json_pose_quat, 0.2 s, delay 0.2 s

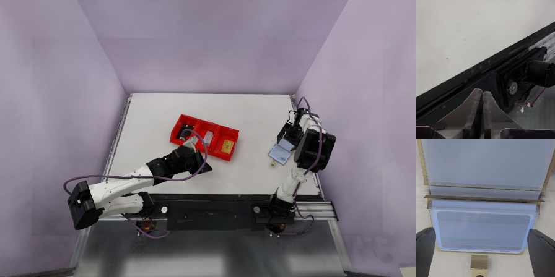R 339 -424 54, 11 -8 -99, -59 -81 0, 71. L 152 6 182, 42 -72 -55, -15 -65 74, 0. Camera -169 13 969, 52 0 -86, 0 -100 0
{"right": {"position": [0.339, -0.424, 0.054], "rotation": [0.019, 0.948, -0.310, 0.064], "gripper": 0.071}, "left": {"position": [0.152, 0.006, 0.182], "rotation": [0.418, 0.880, 0.021, 0.227], "gripper": 0.000}}

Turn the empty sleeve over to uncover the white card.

{"right": {"position": [0.342, -0.432, 0.052], "rotation": [0.030, 0.946, -0.308, 0.092], "gripper": 0.070}, "left": {"rotation": [0.418, 0.879, 0.021, 0.227]}}
